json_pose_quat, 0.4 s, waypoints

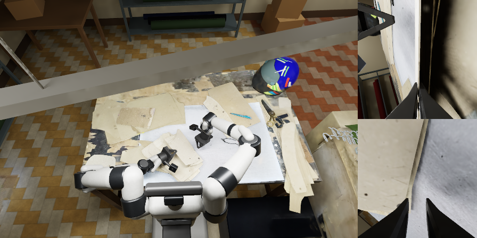R 375 -149 61, -23 26 -94, 60 -72 -35, 21. L 343 3 67, 53 -71 -46, -27 37 -89, 2. Camera -160 -24 1204, 54 0 -84, -4 -100 -2
{"right": {"position": [0.375, -0.149, 0.061], "rotation": [0.164, -0.925, -0.337, 0.062], "gripper": 0.021}, "left": {"position": [0.343, 0.003, 0.067], "rotation": [0.166, -0.268, 0.811, -0.492], "gripper": 0.002}}

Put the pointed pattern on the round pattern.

{"right": {"position": [0.378, -0.150, 0.065], "rotation": [0.158, -0.927, -0.335, 0.059], "gripper": 0.022}, "left": {"position": [0.340, 0.000, 0.080], "rotation": [0.166, -0.267, 0.804, -0.504], "gripper": 0.000}}
